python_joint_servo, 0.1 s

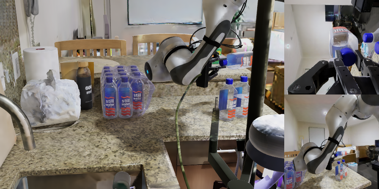R joints 34 8 1 -130 -63 69 55, 418 -10 254, 1 -100 0, -1 0 -100, 29. Camera -588 851 547, 85 -42 -32, -44 -90 0
arm.servo_j([0.600, 0.143, 0.021, -2.273, -1.096, 1.200, 0.963])
arm.gripper.move(0.029)

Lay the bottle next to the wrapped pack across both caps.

arm.servo_j([0.598, 0.143, 0.019, -2.277, -1.097, 1.204, 0.962])
arm.gripper.move(0.000)
